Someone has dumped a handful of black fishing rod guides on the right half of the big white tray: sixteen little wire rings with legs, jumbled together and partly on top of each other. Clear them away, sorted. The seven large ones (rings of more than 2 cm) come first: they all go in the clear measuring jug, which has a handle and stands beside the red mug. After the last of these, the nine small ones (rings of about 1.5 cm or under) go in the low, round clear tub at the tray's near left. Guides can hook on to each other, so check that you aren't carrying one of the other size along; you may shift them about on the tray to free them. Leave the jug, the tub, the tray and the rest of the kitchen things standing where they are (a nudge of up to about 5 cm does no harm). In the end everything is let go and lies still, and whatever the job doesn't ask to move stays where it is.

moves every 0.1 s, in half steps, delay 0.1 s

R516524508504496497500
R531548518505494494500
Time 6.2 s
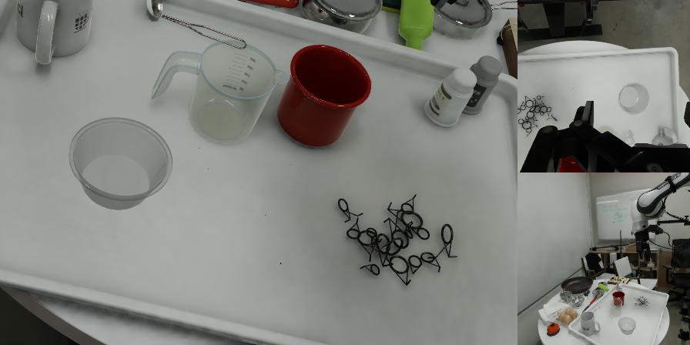C549 R540588367472593478405476519088e546485270

R545570525509492491500
R557584529510488489500
R563588530510488489500
R563584530510486489500
R562582532510486489500
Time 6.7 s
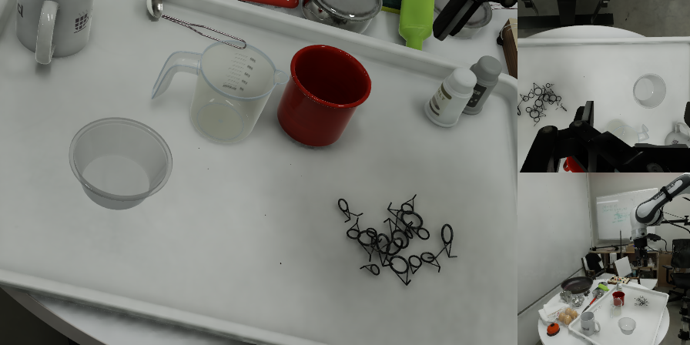C549 R547601372478596482403480514088e547485276

R562582532512486490500
R562580532512486490500
R563582530513486488500
R563582530511486488500
R561580529511486488500
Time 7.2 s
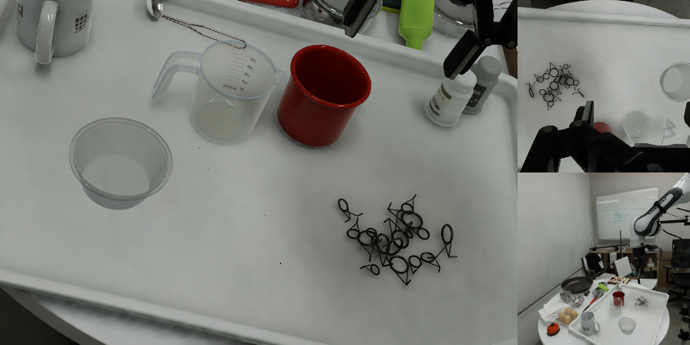C549 R557616377484598487401485506088e549487287

R561582531511486488500
R562582532511486488500
R562582532510486489500
R562582532510486489500
R564580533510486489500
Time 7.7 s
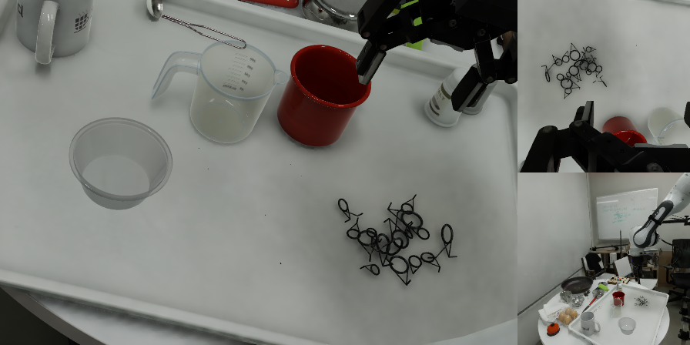C549 R566631382491599492400491500088e551490298

R561576534510486489500
R548556529509488491500
R544548529508488493500
R539538529508490493500
R538534526506490492500
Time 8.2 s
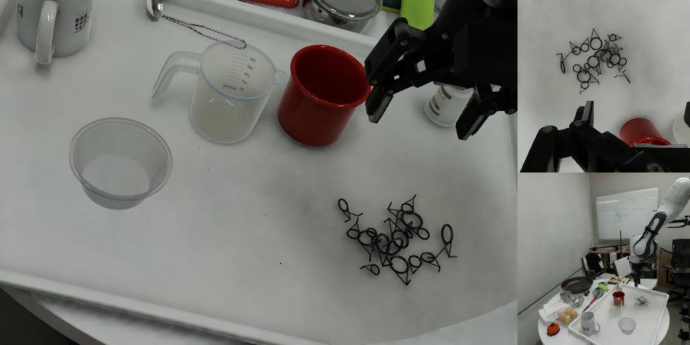C549 R573641385496600496400495495088e553494307

R535530524505490494500
R532526521505492494500
R528522519505492496500
R527520518505492496500
R525518517505492496500
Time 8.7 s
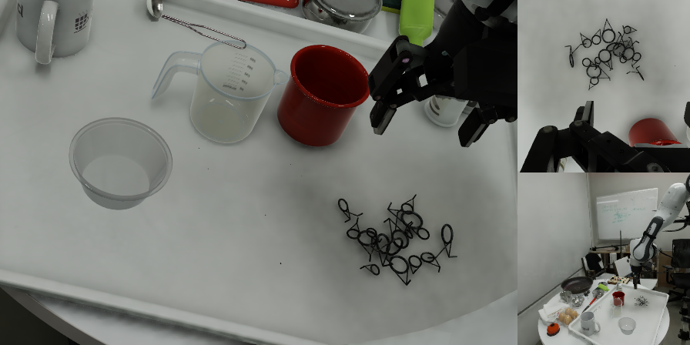C549 R576647387498600498400498492088e554497312

R525516517505494496500
R526516515505494496500
R522510514504494497500
R519506512504494497500
R517502511504494497500
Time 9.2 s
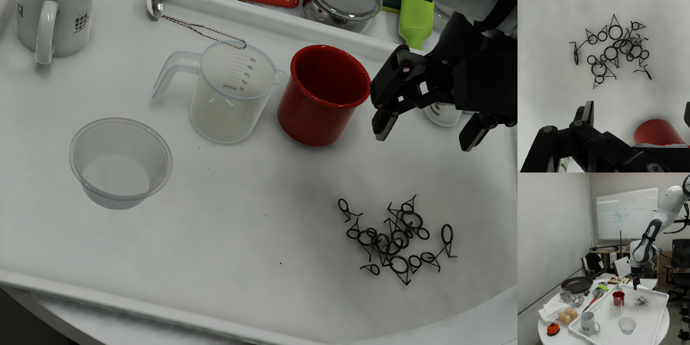C549 R578649388499600499400499491088e555499315

R515500510504496497500
R513500509
R513500509
R512500506
R509502505
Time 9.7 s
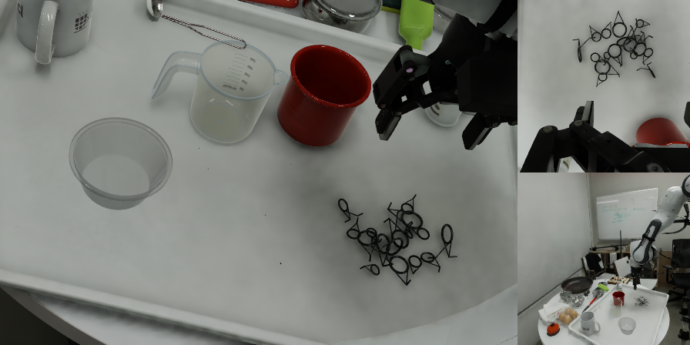C549 R579649389500600500401500490088e556499315

R504502502
hold
hold
hold
hold
R500522500500500500460
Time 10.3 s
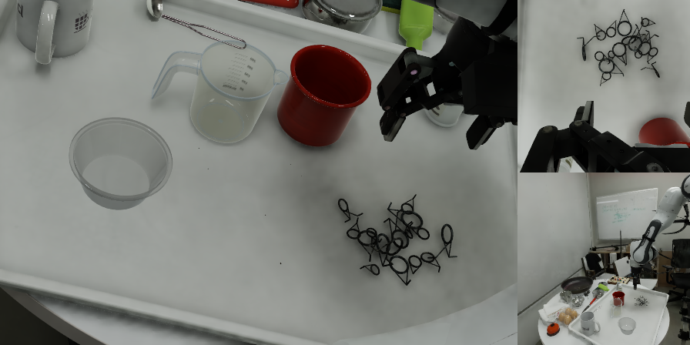C549 R580650390500600500401500489088e556500316

R503540499500500500460
R504554497500500500460
R503546499499500502460
R502542501499500502460
R503534504499500502460
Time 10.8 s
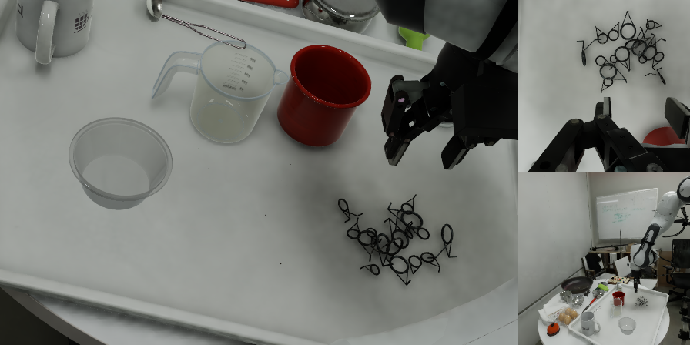C549 R581656389501600500401501489052e557502319

R503530504499502502468
R501526503501502503478
R501524503501502503486
R499522502
R499522502
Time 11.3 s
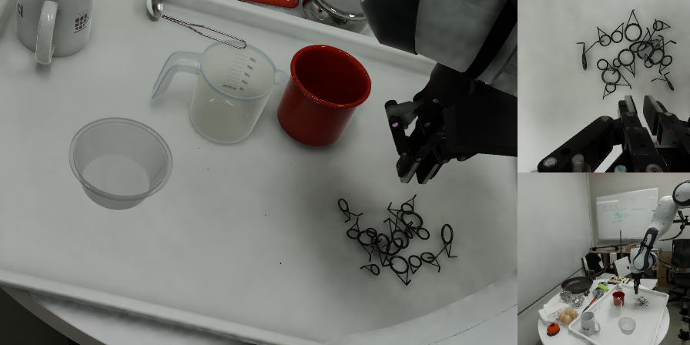C549 R582662389501600499401501488016e558506323

R498520504
R498516504
R498510504
R496504503
R496500503
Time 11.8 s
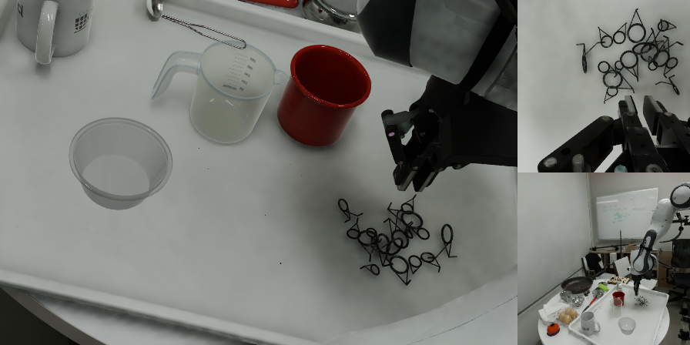C549 R582664389501600499401501488016e559508325

R495500502
R497500501
hold
hold
hold
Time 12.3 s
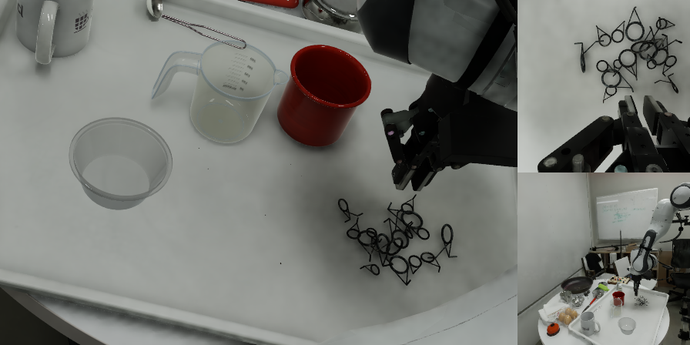C549 R582664389500600500401500489016e559508325

hold
hold
R498522499
R498544499
R498554499
R500558500
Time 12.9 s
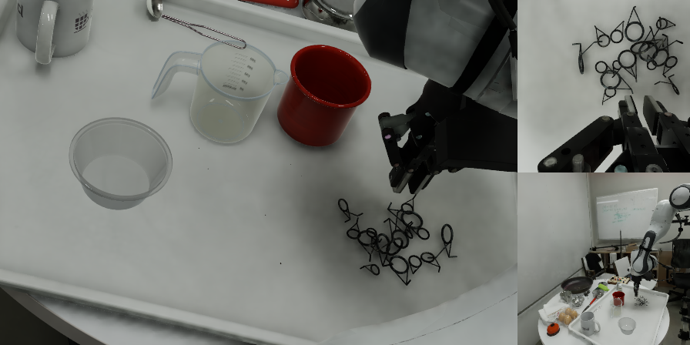C549 R581668389500600500401500489016e560510327

R501546503
R502534505
R502520505
R502512505
R503506504
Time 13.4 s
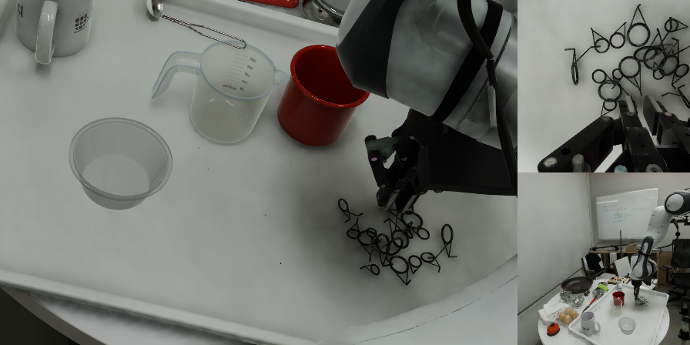C549 R581674389500600500401500489016e561514331

R501502503
hold
R501502503
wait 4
R500500500500500500485
R500500500500500500485
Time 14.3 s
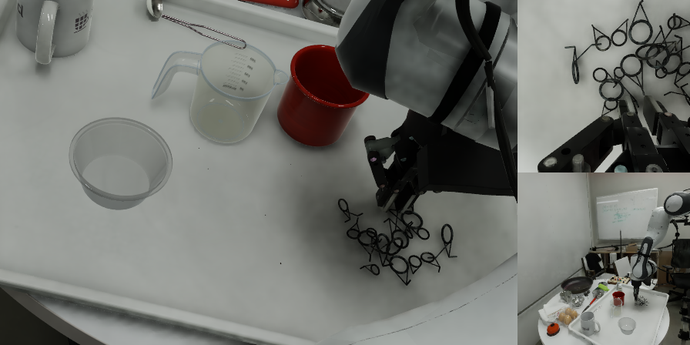C549 R581675389500600500401500489013e561515331

R500500500500500500487
hold
R502492496
R503486495
R507478490
R510470485
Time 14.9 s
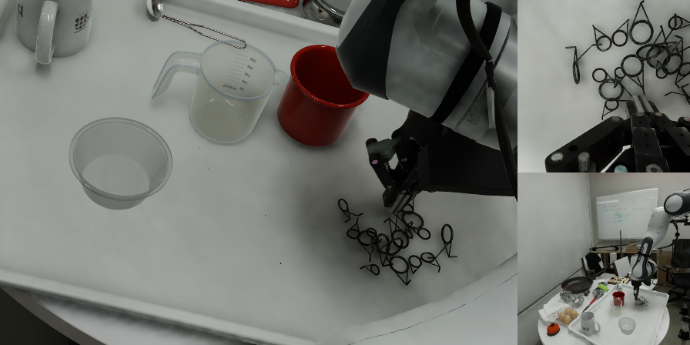C549 R582675389500600500401500489001e561515331

R511456479
R510444471
R488434476
R469428482
R443422493
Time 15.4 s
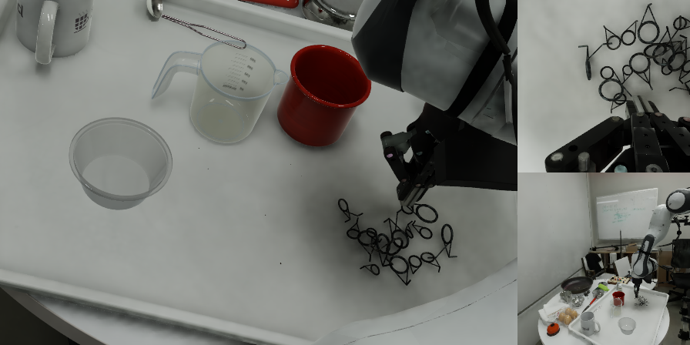C549 R584669389500600502401500489001e561511328

R423418501
R433436495
R455454486494502499499
R479472476495504497499
R497484471493506496499
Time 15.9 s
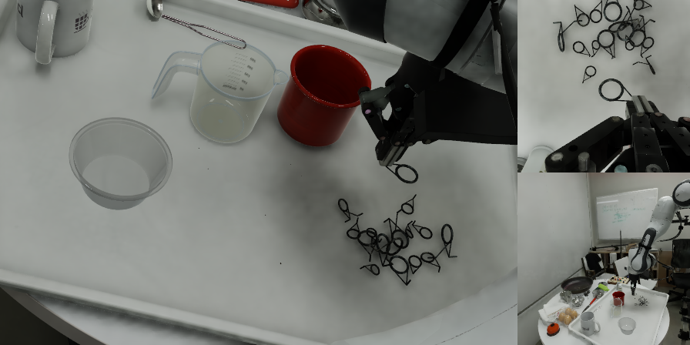C549 R574660393499600503401500487001e556506324

R501486471493506496499
R498486477495504497499
R494486481
R493486487
R497490492
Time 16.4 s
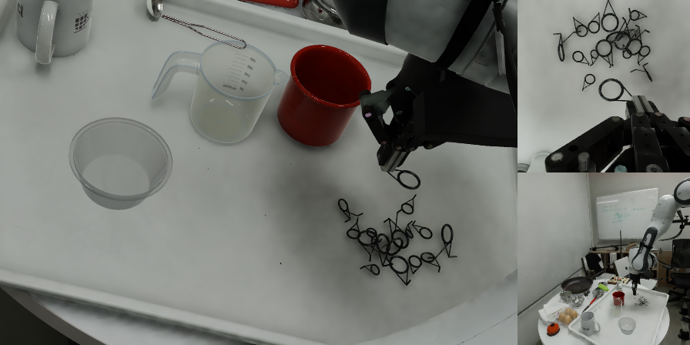C549 R574659390500600501401500489001e555505322

R500496496
hold
R504504502
R501504503
R501504503
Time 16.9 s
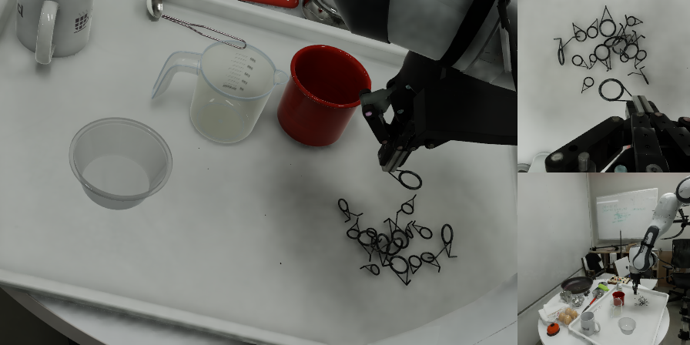C549 R574658389501600500401501489001e554503321

R500504504
R500504504
R500504504
R500504504
R500504504
R500504504
R500504504
R500504504
R500504504
R500504504
R501502503
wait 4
R486468509501500503499
R472436515502500505499
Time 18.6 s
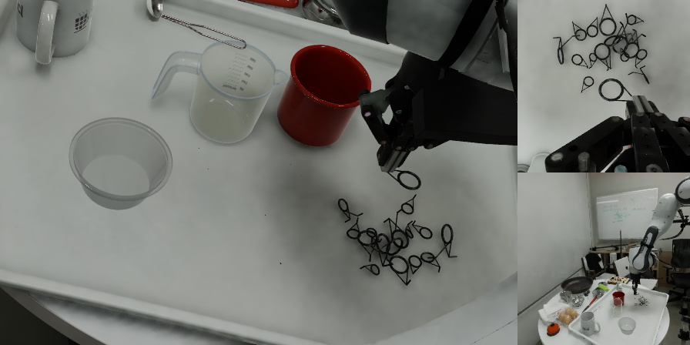C549 R574659390501600500401501489001e554503320

R443406527504498509499
R420384533503500511499
R407398533503500511499
R401422530503502511499
R402448529503502511499
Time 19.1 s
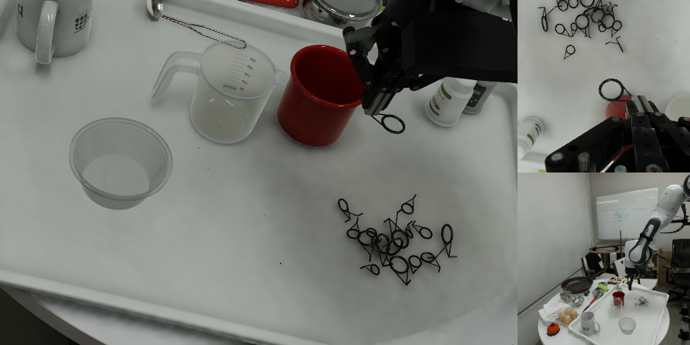C549 R562644398497600504401497485001e552499315

R429472515500504509499
R430486518500504509499
R427492523500504509499
R414494532500504509499
R429498524498504508499
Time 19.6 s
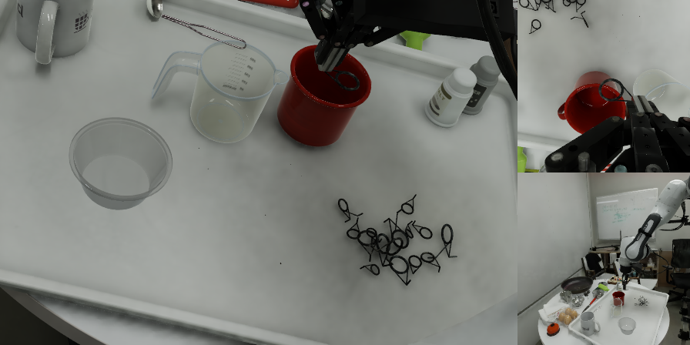C549 R549640404493600507401494484001e549498314

R425504527498504508499
R424508531500504509499
R423510532500504509499
R428534531500504509499
R438560529500502509499
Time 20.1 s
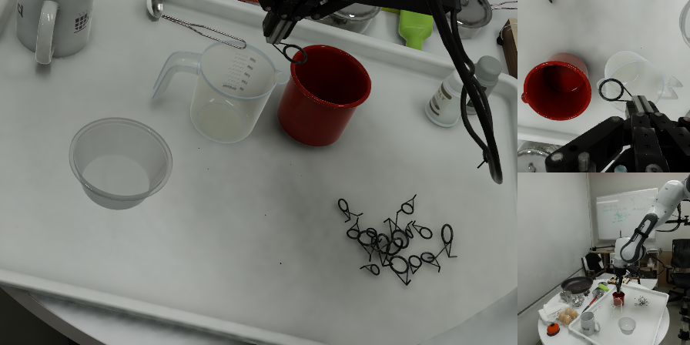C549 R536641409489599507402491483001e546500318

R458558521500504509499
R477572515503504508499
R490574511504504506499
R496560507
R499554506
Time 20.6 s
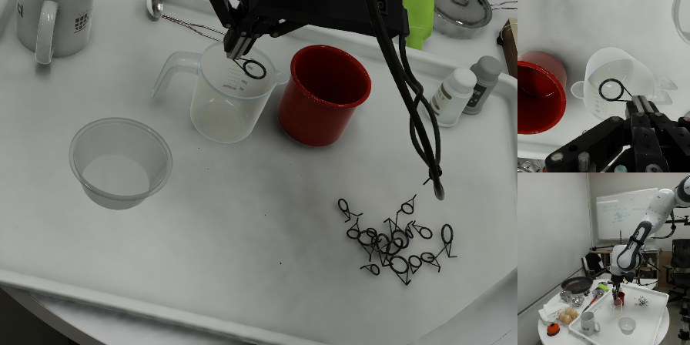C549 R531653410487599507402488484001e546506325

R499546506
R499542506
R499534506
R499530506
R499524506
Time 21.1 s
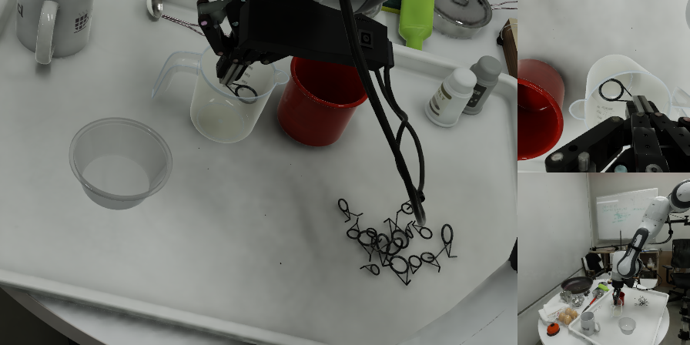C549 R531660410486599507402487485001e546511330

R499522506
R500522504
R498522504
R498522504
R498516504
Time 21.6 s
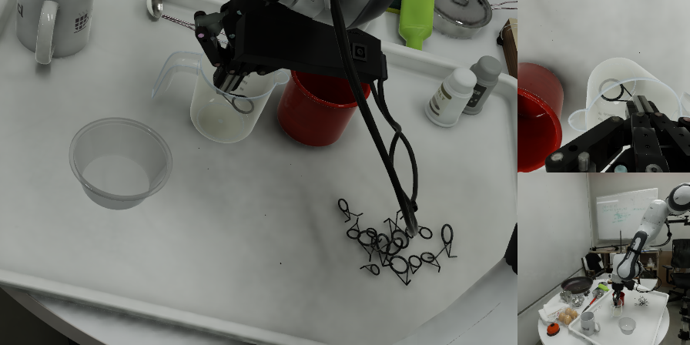C549 R531664410486599507402487485001e546513332

R500510504
R500506504
R500502504
R500500504
R498500504
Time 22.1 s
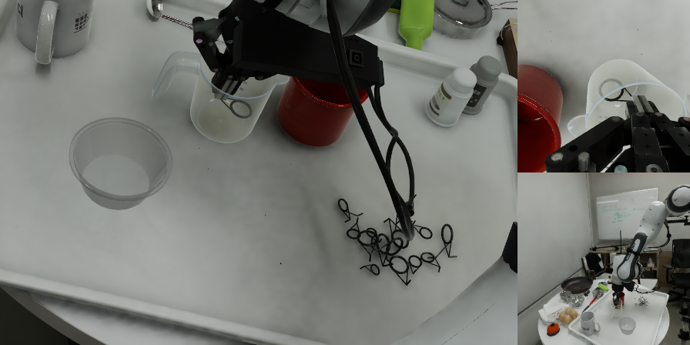C549 R531665410486599507402487485001e546514333

hold
hold
hold
hold
hold
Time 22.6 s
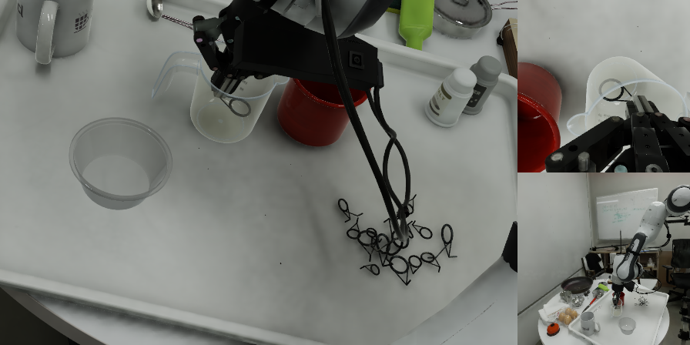C549 R531666411485599508402486485001e547515333

hold
hold
R501500498500500500514
R501500498500500500506
R501500498500500500505
hold
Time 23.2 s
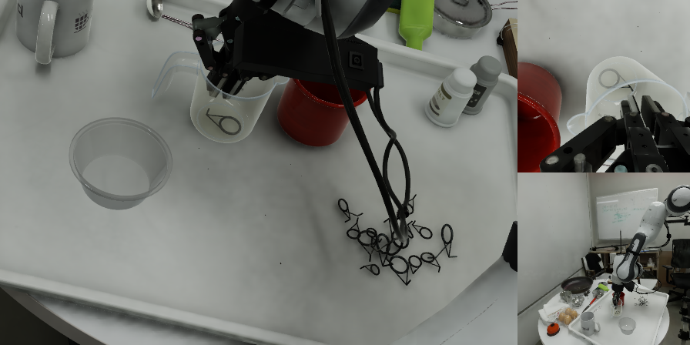C549 R531666411485598508402486485007e547514333

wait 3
R501478498
R501456498
R504416497499498497509
R505380494497498496509
R546378467494498495507
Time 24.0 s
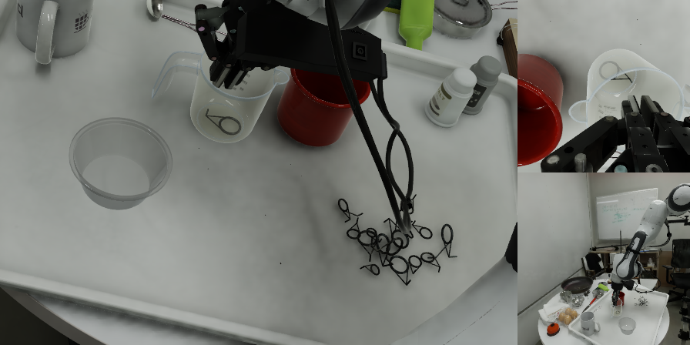C549 R531660413485598510402486484017e547511330

R587388444491498491500
R630430421488498487500
R656470407488496487500
R665498402488496487500
R664510404488496487500
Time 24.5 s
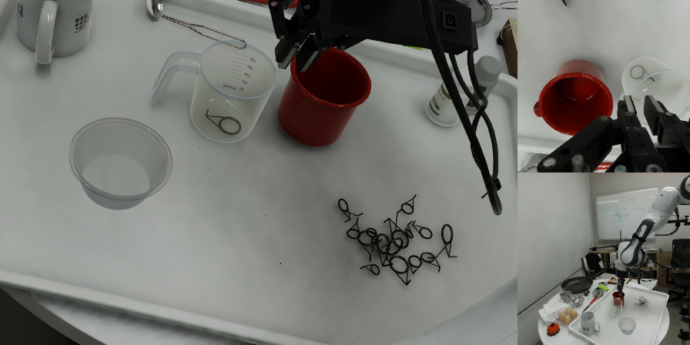C549 R552648404489599508402491484017e551502320

R657518412488494487500
R654522419490494488500
R645532428493494487500
R639544434495494488500
R618550446495494488500
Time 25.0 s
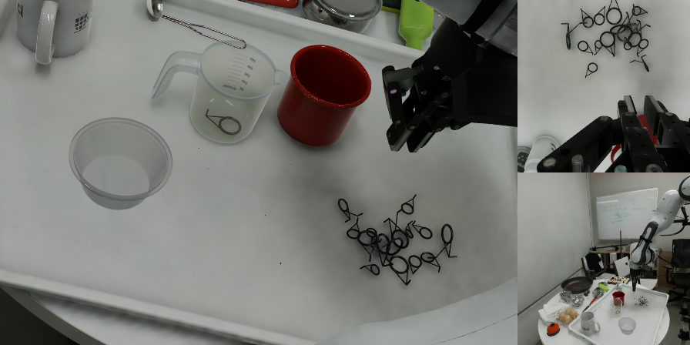C549 R581654390495600503402496483017e559502318

R596554457496494491500
R571546471496496491500
R554538483496496494500
R540526491498496495500
R534520499498496495500
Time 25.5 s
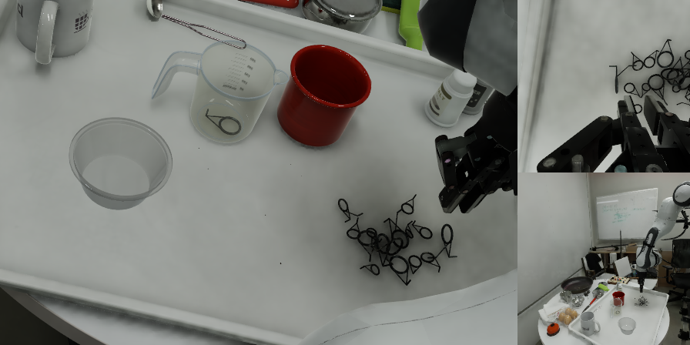C549 R593662382498600501402498482017e565506321

R528510503498496495500
R521506506
R516502508
R516500508
R514500507
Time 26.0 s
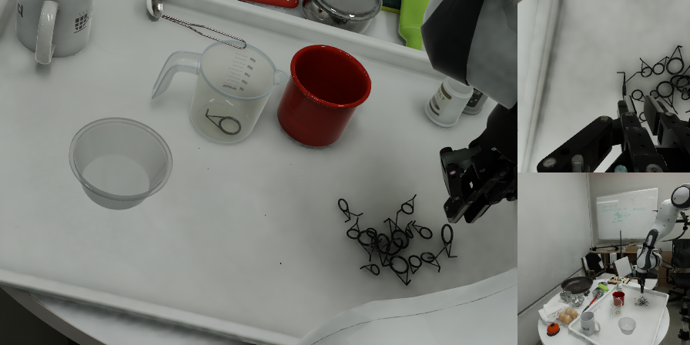C549 R595664382499600500402499481017e566507322

R515500506
R513500505
R507500504
hold
hold
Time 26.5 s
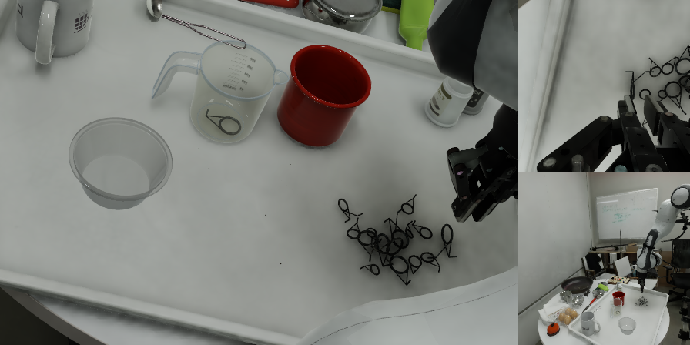C549 R598664382500600500402500479017e566508323

R496500500
R496500500
R496498498
hold
hold
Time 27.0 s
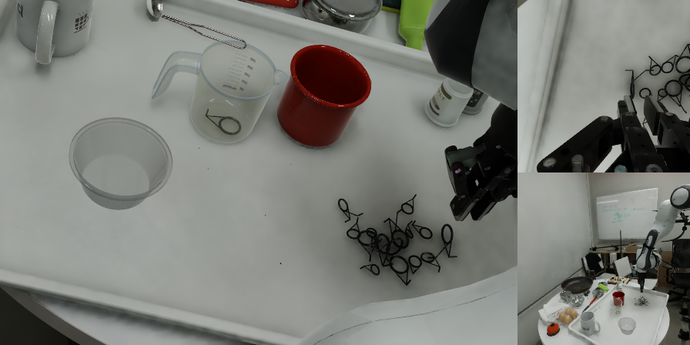C549 R597664383501600500402501480017e566508323

hold
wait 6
R500518500
R499538502
R499548502
R500554504
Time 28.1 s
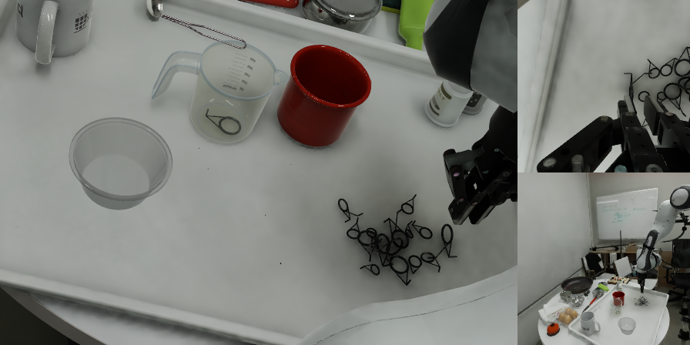C549 R597666381500600498402500480017e566509324

R502548510
R503540513
R502528514507500499500
R502522514507500499500
R500516513507500499500
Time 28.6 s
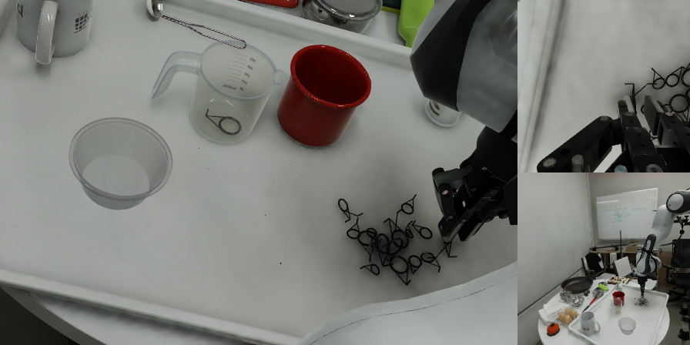C549 R597672381500600497402500480017e567512327

R501512512507500499500
R501510512507502499500
R501510512506502501500
R502510510506502501500
R501510507
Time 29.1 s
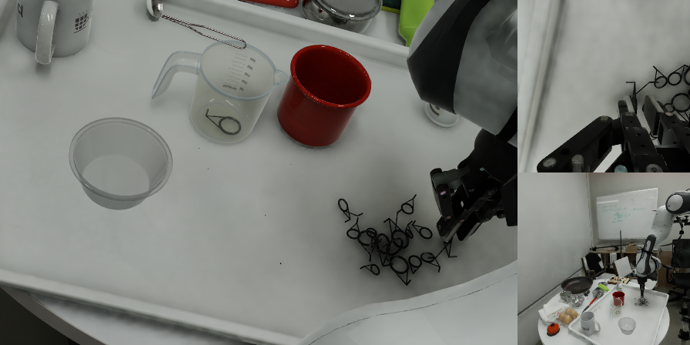C549 R597672382501600498402500480017e568513328

R502508505
R503506504
R501502503502500501483
R499498502500498500483
R498498499500498500486
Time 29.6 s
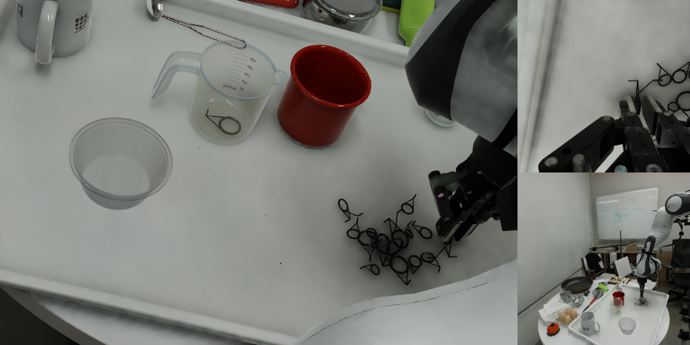C549 R597674382500600500402500481005e569514328

R498496499500498500495
R499490502
R498484504
R497476510
R495468513
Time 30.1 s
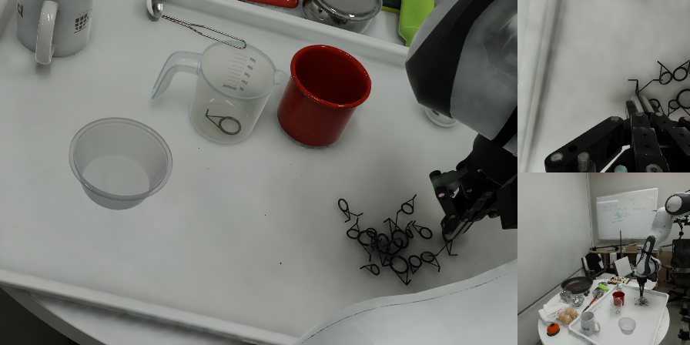C549 R598674383500600501402500481002e569514328

R494458517
R488450519
R472440510
R458432503
R440424494493502501498
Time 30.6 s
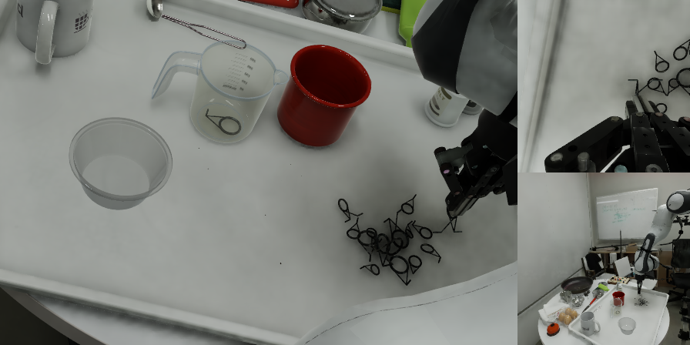C549 R596668389500600503402501479002e567511326

R425418484493502501498
R440434476494504499498
R461452471494504499498
R483470467494504499498
R497482467492504498498
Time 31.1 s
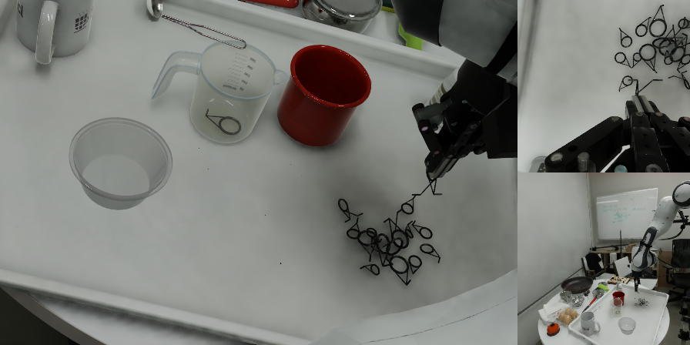C549 R587659391500600503402500479002e561505322

R499488470492504498498
R498488474494504499498
R494486481
R495488488
R497492492
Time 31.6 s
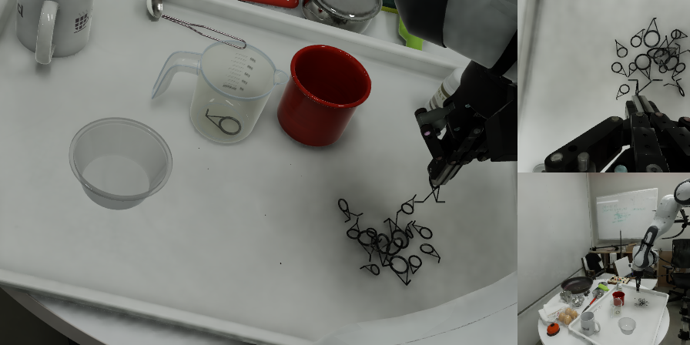C549 R587658388500600501402500481002e560504321

R499496497
hold
R502504501
R504504502
R503504504
R503504504
R501504503
R501504503
R501504503
R501504503
R501504503
R501504503
R501504503
R503504504
R503502504
